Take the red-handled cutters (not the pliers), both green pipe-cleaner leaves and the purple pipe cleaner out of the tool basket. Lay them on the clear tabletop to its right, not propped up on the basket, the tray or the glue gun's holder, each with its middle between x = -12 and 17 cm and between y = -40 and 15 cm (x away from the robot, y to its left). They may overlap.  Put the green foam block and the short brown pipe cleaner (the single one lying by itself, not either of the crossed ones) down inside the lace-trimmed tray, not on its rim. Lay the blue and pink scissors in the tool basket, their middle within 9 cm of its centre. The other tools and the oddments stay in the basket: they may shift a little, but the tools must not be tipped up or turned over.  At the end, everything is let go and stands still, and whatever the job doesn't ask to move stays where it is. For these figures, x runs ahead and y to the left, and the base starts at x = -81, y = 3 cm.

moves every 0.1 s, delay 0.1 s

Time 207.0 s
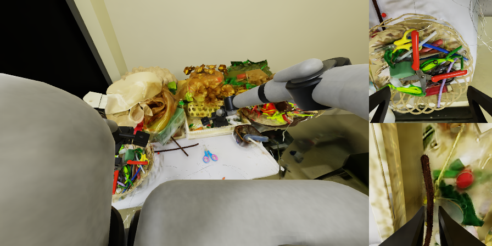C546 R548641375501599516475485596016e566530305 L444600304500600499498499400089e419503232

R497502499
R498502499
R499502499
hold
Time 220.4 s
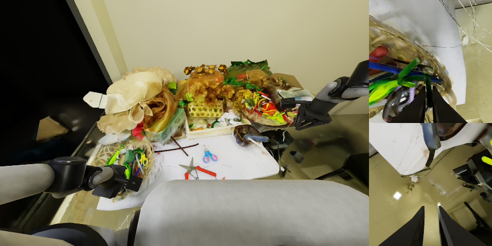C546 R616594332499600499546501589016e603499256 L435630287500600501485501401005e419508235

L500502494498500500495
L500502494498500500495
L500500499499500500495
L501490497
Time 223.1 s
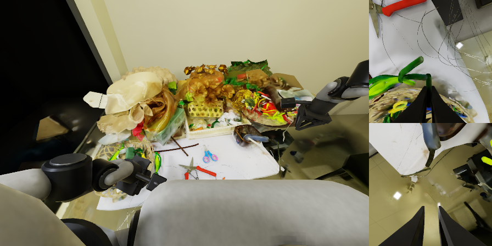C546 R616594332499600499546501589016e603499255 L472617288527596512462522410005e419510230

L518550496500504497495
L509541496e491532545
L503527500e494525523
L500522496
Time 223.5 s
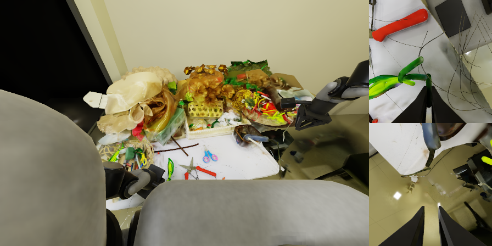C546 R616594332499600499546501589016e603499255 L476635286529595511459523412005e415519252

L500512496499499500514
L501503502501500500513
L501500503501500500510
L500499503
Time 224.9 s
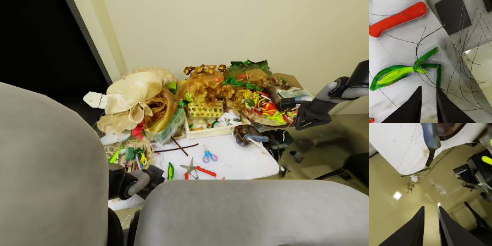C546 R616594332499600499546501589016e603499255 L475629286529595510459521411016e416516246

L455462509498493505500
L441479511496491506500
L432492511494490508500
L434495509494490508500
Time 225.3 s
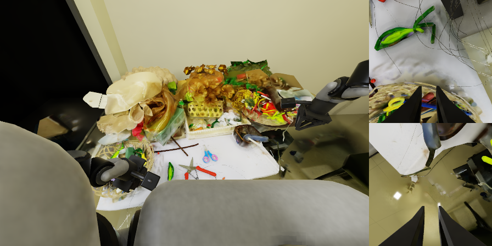C546 R616594332499600499546501589016e603499255 L453619290519598508467514406016e419508228

L437496508495491507500
L437496508495491507500
L437497507495490507500
L438497507495491506500
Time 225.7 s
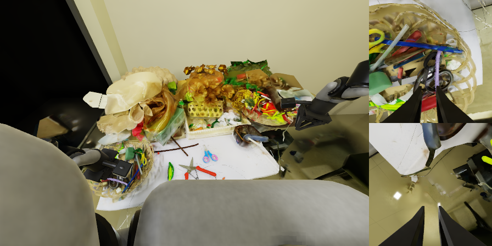C546 R616594332499600499546501589016e603499255 L425617295507600505480506402016e419507228

L448505505495492505500
L457512505496494505500
L479520501497497502500
L494522501
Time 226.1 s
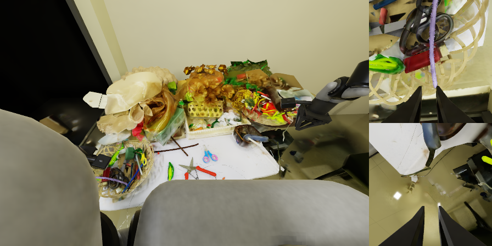C546 R616594332499600499546501589016e603499255 L406621297499600500489500401016e418508233

L503514500
L504505500
L500501499
hold
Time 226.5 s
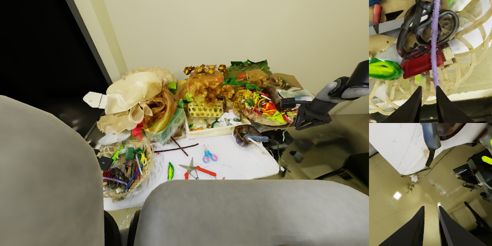C546 R616594332499600499546501589016e603499255 L407624297500600499488499401016e417509237

hold
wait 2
L500509496
L500518493
L499523491
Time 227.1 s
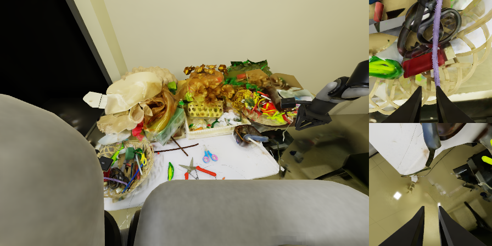C546 R616594332499600499546501589016e603499255 L407627297500600501490501401016e416510239

L501524494
L500519498
L501515498
L501508498499501501483
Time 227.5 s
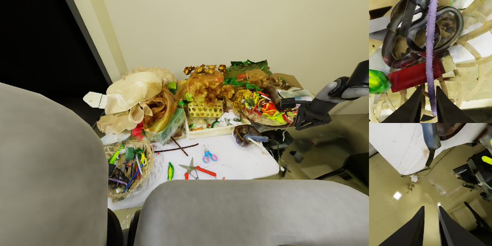C546 R616594332499600499546501589016e603499255 L407634296500600500489500401016e415512243

L500503498499501500483
L500501498499500500494
L500502497499500500494
L501502497499501500494
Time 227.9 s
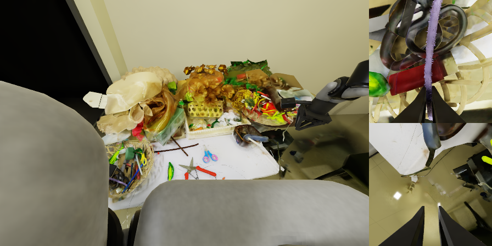C546 R616594332499600499546501589016e603499255 L406635296500600501489501401006e415512243

L496492497
L492482498
L493467498
L494455501
L498459504
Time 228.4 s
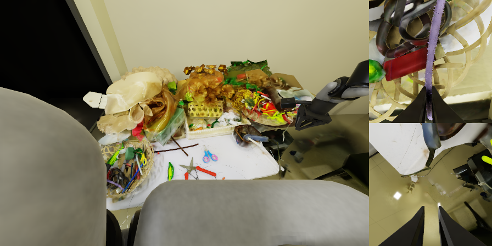C546 R616594332499600499546501589016e603499255 L404625293500600497490497401006e416510238

L497469505
L499484502
L501494501
L502497502
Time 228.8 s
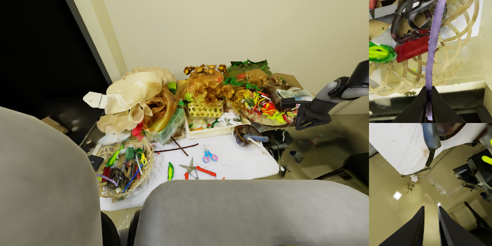C546 R616594332499600499546501589016e603499255 L403618294500600498490498401006e418507231

L501497502
L501497502
L501497502
L501498502
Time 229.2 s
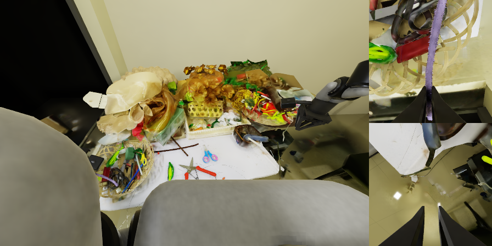C546 R616594332499600499546501589016e603499255 L403617295500600499490499401006e418507231

hold
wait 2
L512500502500505500495
L525500503499511500495
L546500505498519499495
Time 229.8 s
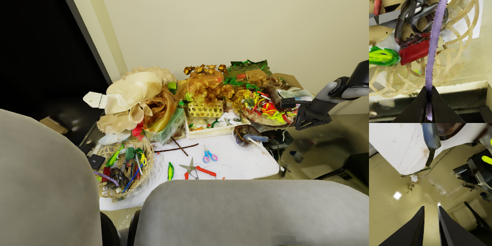C546 R616594332499600499546501589016e603499255 L408616296500600499483499402006e418507232

L558501505497525499495
L569502506497529498495
L567501507498529499495
L567502506497529499495
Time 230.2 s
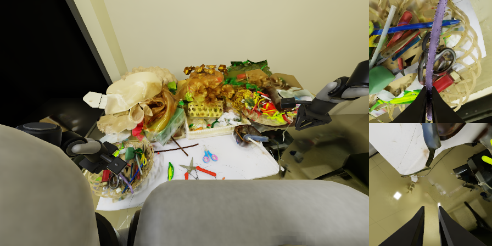C546 R616594332499600499546501589016e603499255 L433616299500600496447496415006e418508236

L567502507497529498495
L568502507497529497495
L568502506497529498495
L569501509498530497495
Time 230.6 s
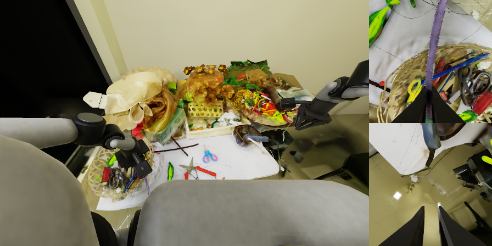C546 R616594332499600499546501589016e603499256 L460616303500600492418495442006e417512251

L570502508497530496495e506523556
L565509514497529497495e511531561
L561517516497527497495
L538539509497517498495
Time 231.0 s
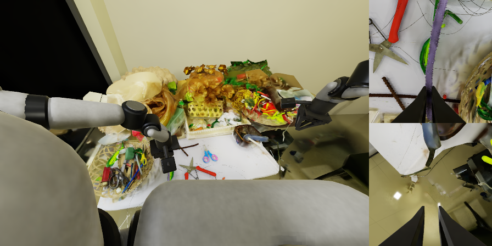C546 R616594332499600499546501589016e603499256 L486618309501599489402498481006e420521272

L518554504499508499495
L505552498
L504542495
L505528497
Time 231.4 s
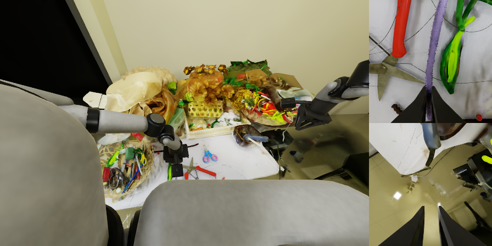C546 R616594332499600499546501589016e603499256 L490637310500599487401499488006e425533284

L503521499
L501512498499499499514
L501507498499499499511
L502503499500500499508
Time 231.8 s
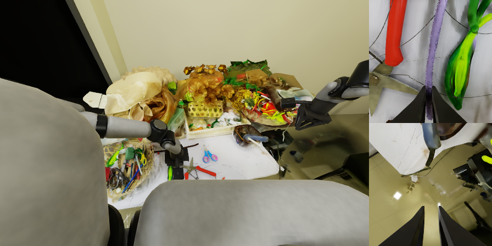C546 R616594332499600499546501589016e603499256 L490641310500599488401499488015e426537285

L502502499
L502502499
L502502499
L501502499
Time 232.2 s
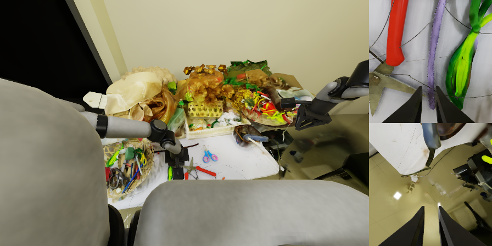C546 R616594332499600499546501589016e603499256 L490641310501599488401499488015e426537285

hold
hold
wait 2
L500488498
L500476496
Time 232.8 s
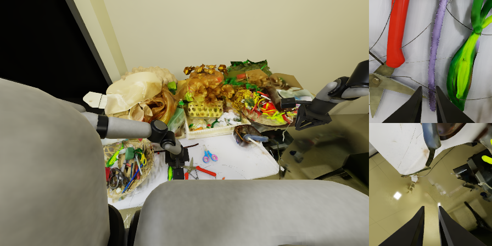C546 R616594332499600499546501589016e603499256 L491641310501599488401500488015e425535284

L495456494
L487443494501500501500
L464453497505503502506
L445469501507506503506
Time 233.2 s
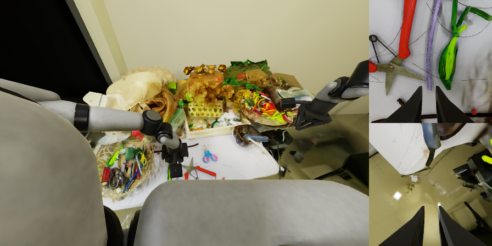C546 R616594332499600499546501589016e603499256 L483622308501600492400500493019e421523274

L432487504508506504509
L432495506508506504506
L431498505508506504508
L432498505508506504506
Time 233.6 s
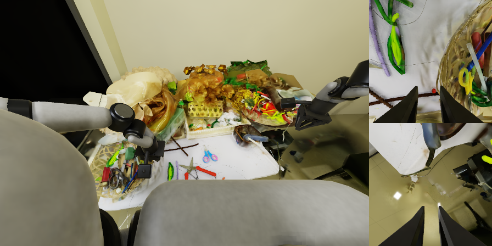C546 R616594332499600499546501589016e603499256 L460620309496600502400496502028e417515261

L432498504507505504509
L432497504507506504507
L432498503507506505509
L432498503507506505506
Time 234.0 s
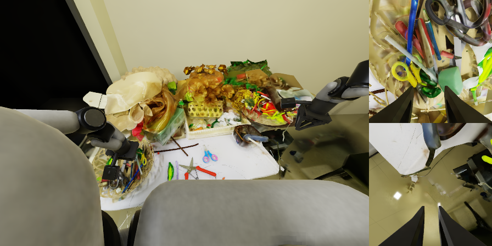C546 R616594332499600499546501589016e603499256 L432620312491599514401490511038e416512251

L442505504506505504507
L451513505505503504500
L473520502
L490522503
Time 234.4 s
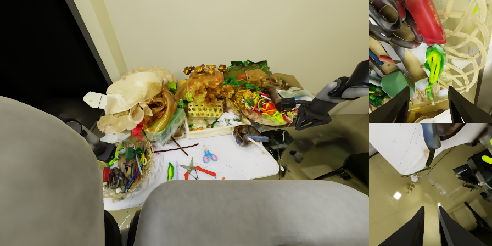C546 R616594332499600499546501589016e603499256 L410625314486597522403483514045e415513249

L500513503
L503504501
L500499501
L499498502
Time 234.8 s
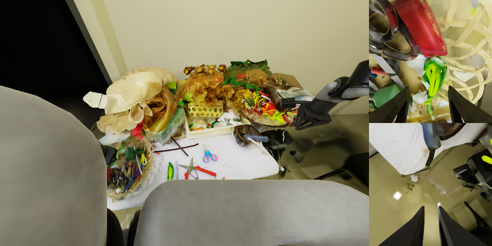C546 R616594332499600499546501589016e603499255 L412628314488597521403484516045e415515252

L499497503
L499497502
L500498501
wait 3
L495508501
L492517503
L492523504
L499524505
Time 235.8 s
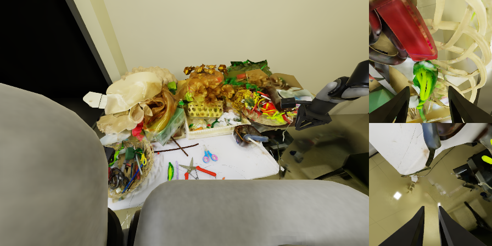C546 R616594332499600499546501589016e603499255 L408633314486597521402483514045e414517254

L501519506
L501514504
L502508502500501499460
L501503502500501500460
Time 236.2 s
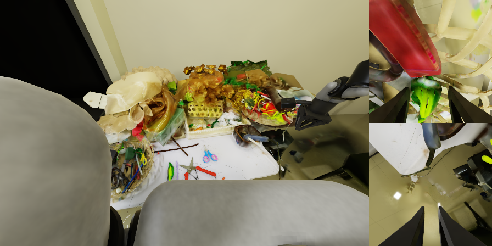C546 R616594332499600499546501589016e603499256 L408638316487597521402484515034e414520257

L501501502500501500466
L501501502500501500466
L501501502500500500466
L502489497
L503478493
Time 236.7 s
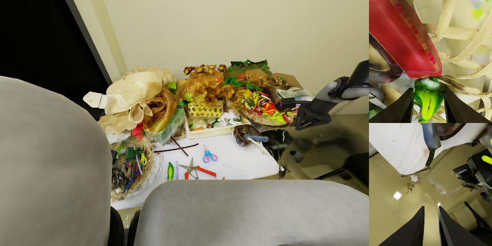C546 R616594332499600499546501589016e603499255 L408638316487597521403484515034e414519255

L510469474499498497490
L514469455496496494490
L518471451494494492490
L519470461496494492490
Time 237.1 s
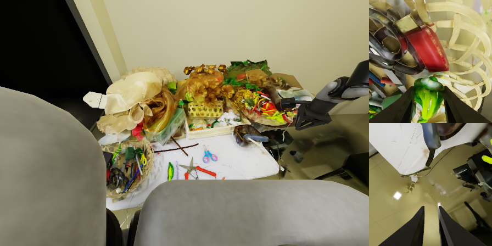C546 R616594332499600499546501589016e603499255 L413626302493598516401491512034e416512244

L518474476498496493490
L514479483498496495490
L508489491498498498490
L506496497
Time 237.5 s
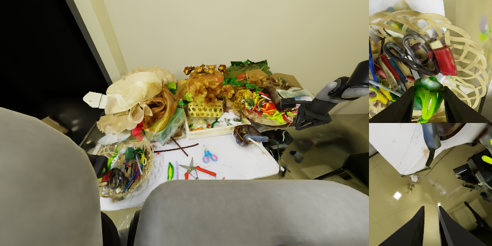C546 R616594332499600499546501589016e603499255 L419617295498599514400497509034e418507234

L502500498
L501501498
L502501498
L501501498
L501500499
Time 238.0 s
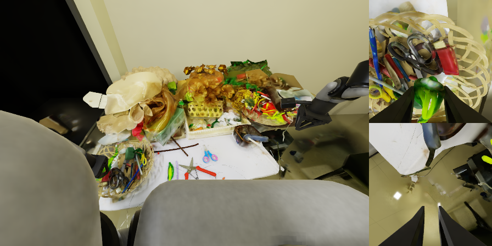C546 R616594332499600499546501589016e603499255 L419617295499599514400497508034e418507233

hold
hold
hold
L512500499500499499490
L524500498
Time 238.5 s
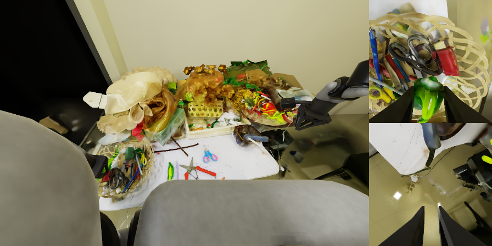C546 R616594332499600499546501589016e603499255 L420617295498599513400497507034e418507233

L545500498500498499490
L556499498501497500490
L564499498501497499490
L563499500501497499490
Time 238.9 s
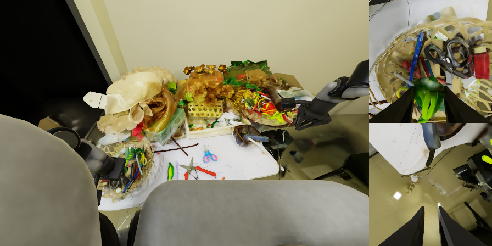C546 R616594332499600499546501589016e603499255 L442618293499599513400498503034e418508234

L565499500501497499490
L566500497500497499490
L566501497500498499490
L566501499500498499490
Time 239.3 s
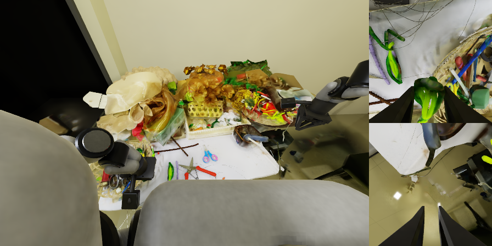C546 R616594332499600499546501589016e603499256 L468617293498599515400498498034e416512245

L566506504499498499490
L565510508499498498490
L546529508e516533564
L525548502e518535551
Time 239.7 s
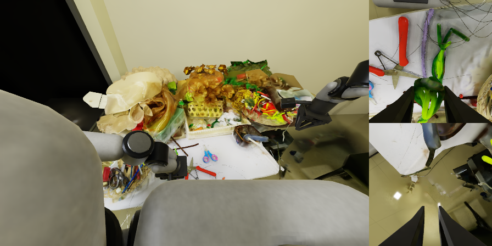C546 R616594332499600499546501589016e603499256 L493622295500599514400501495034e418523266

L507547502
L506534503
L504524503
L502519502
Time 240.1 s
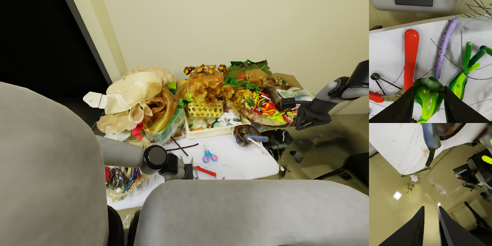C546 R616594332499600499546501589016e603499256 L493638295499599512400500495034e422533277

L503510501501500499514
L502503503501500499509
L502500504502500499507
L501500504
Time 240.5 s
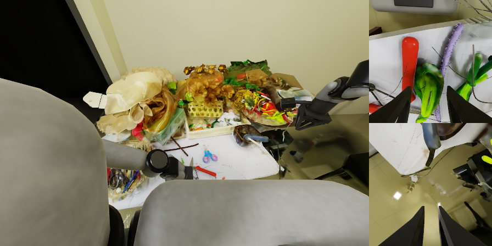C546 R616594332499600499546501589016e603499256 L494640294499599512400500495042e422536279

L501500504
L501500503
L501500503
L500500502
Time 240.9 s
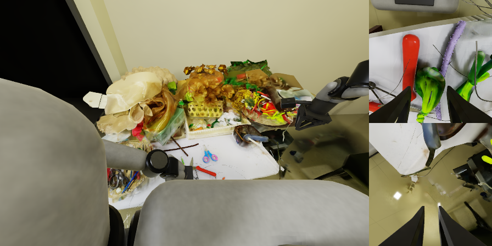C546 R616594332499600499546501589016e603499256 L494640295500599513400500495042e422535278

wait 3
L500488500
L500475500
L492455503
L482444504
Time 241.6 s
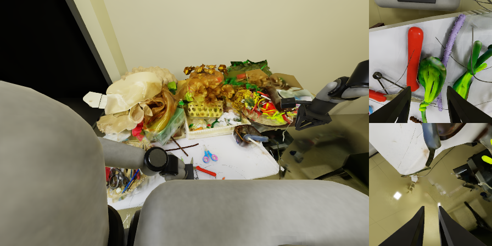C546 R616594332499600499546501589016e603499256 L494632294501599513400502496042e421529273

L460456516501498502500
L443475521502498502500
L432491521501497501507e497470455
L432495520501498501507e500478465
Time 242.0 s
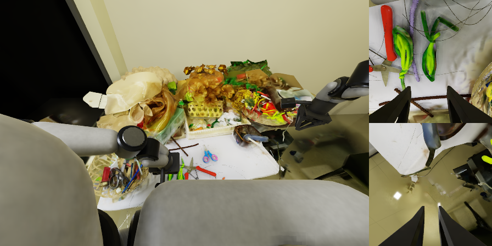C546 R616594332499600499546501589016e603499256 L475620301500599514400501495044e417515258

L433495521502499501507
L436496519
L434497520502499501505
L436496521
